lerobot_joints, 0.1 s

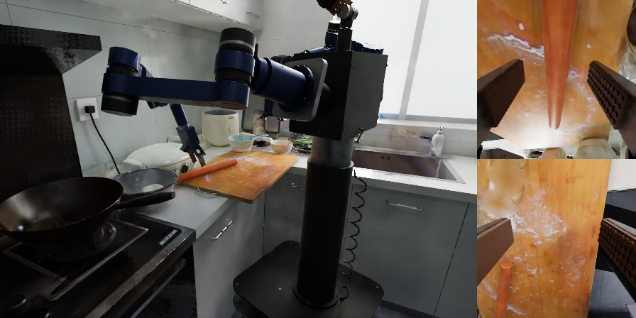R joints 14 47 -108 -75 -79 -25, 369 -202 188, 1 0 -100, -97 -24 0, 71. L joints 9 43 -79 65 -57 57, 468 202 89, -1 -34 -94, 100 -4 1, 57. Camera -453 883 490, 66 -68 -32, -71 -70 0
{"right_j1.pos": 13.9, "right_j2.pos": 46.5, "right_j3.pos": -107.8, "right_j4.pos": -74.6, "right_j5.pos": -79.1, "right_j6.pos": -24.8, "right_grip.pos": 95, "left_j1.pos": 9.5, "left_j2.pos": 42.5, "left_j3.pos": -79.3, "left_j4.pos": 64.9, "left_j5.pos": -57.1, "left_j6.pos": 56.5, "left_grip.pos": 76}

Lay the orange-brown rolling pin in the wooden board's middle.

{"right_j1.pos": 13.9, "right_j2.pos": 46.5, "right_j3.pos": -107.8, "right_j4.pos": -74.6, "right_j5.pos": -79.1, "right_j6.pos": -24.8, "right_grip.pos": 96, "left_j1.pos": 10.5, "left_j2.pos": 44.3, "left_j3.pos": -78.2, "left_j4.pos": 65.9, "left_j5.pos": -56.0, "left_j6.pos": 55.9, "left_grip.pos": 76}
